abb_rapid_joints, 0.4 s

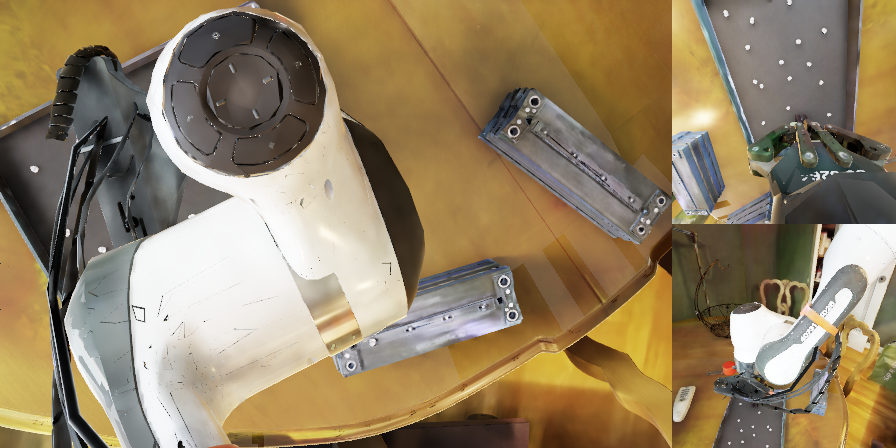R joints 11 43 9 -104 -12 146 99, 605 212 20, -1 0 -100, 96 29 -1, 8. Camera 583 223 681, -9 -15 -98, 2 -99 15
MoveAbsJ [10.9,42.8,8.6,-103.5,-12.0,145.7,99.4], vmax, fine, tool0;
g_MoveTo 8.1;

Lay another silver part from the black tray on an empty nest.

MoveAbsJ [10.3,39.4,9.1,-105.7,-11.5,144.6,99.0], vmax, fine, tool0;
g_MoveTo 0.0;
